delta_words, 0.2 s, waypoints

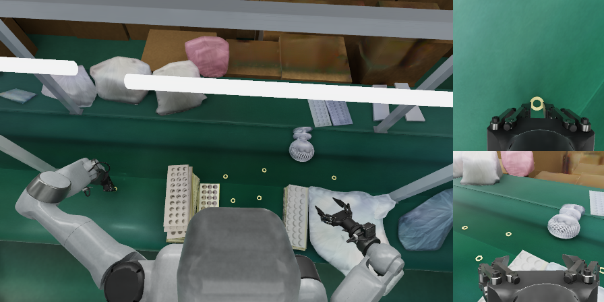R 429 1057 263, -33 57 75, 92 1 39, 89. L -582 1268 389, 0 100 0, -49 0 87, 21. Camera 1280, 1 90 43, 100 -1 0

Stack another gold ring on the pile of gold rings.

L right 1 up 12 away 3 tipaway 0 close 6
